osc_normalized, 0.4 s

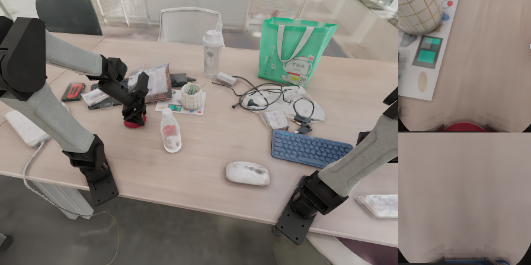R 193 -519 21, -3 -26 -96, -99 12 -1, 54. L 250 257 15, 17 -57 -80, -97 -23 -5, 58. Camera -218 -49 542, 63 10 -77, 16 -99 0

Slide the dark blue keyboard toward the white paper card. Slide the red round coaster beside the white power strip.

[0.026, 0.137, 0.003, -0.012, -0.006, 0.011, -0.47, -0.038, 0.298, 0.003, 0.004, -0.023, -0.055, -0.56]
